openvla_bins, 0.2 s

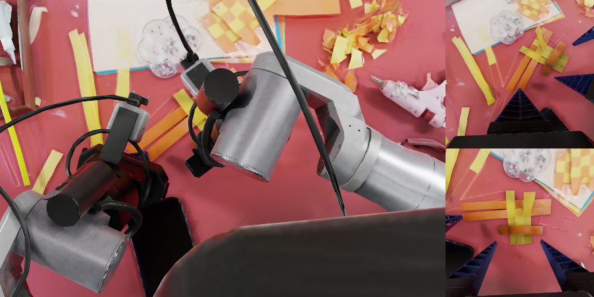R 11 -16 871, -16 2 99, 80 -58 14, 98. L -117 10 867, 20 -34 92, 94 33 -8, 0. Camera 880, 0 -22 -98

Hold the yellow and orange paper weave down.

128 127 128 129 129 127 241 128 128 128 128 128 128 0
